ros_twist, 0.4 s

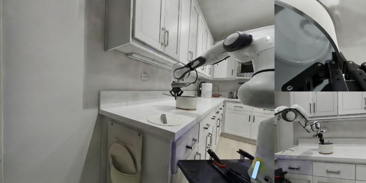R 712 67 93, 22 -14 -96, 28 96 -8, 5. Camera -343 581 192, 99 -11 -4, -11 -99 4

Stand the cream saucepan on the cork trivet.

twist: {linear: {x: -0.001, y: 0.002, z: -0.001}, angular: {x: 0.01, y: 0.01, z: 0.00}}
gripper: {position: 0.036}
